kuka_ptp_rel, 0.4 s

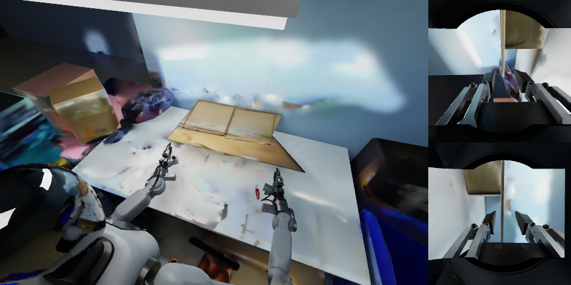R joints -39 37 -7 61 -36 15 25, 696 -440 185, 97 23 1, -1 0 100, 44. L joints 53 -79 -7 -88 80 33 1, 659 227 180, 97 25 0, 0 1 -100, 43. Camera 11 -313 1091, 63 23 -74, 35 -94 0

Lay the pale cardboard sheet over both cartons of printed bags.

R: PTP_REL {A1 0.11, A2 0.05, A3 0.03, A4 -0.04, A5 -0.02, A6 0.04, A7 -0.08}
L: PTP_REL {A1 0.23, A2 -0.45, A3 -0.51, A4 -0.01, A5 0.41, A6 -0.39, A7 0.01}
L: GRIP(43.6)
